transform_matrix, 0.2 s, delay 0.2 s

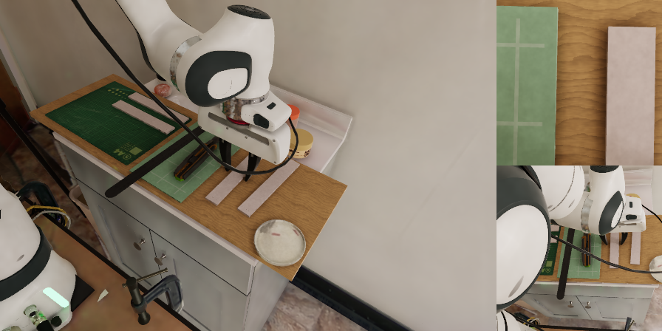R 397 -168 27, 1 0 -100, -2 -100 0, 46. Camera -36 -420 533, 63 34 -70, 53 -85 7
matrix: 1.000 -0.017 0.005 0.397 -0.017 -1.000 0.000 -0.168 0.005 0.000 -1.000 0.027; gripper: 0.046

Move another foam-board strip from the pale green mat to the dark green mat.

matrix: 1.000 -0.026 0.000 0.396 -0.026 -1.000 0.007 -0.168 0.000 -0.007 -1.000 0.028; gripper: 0.022
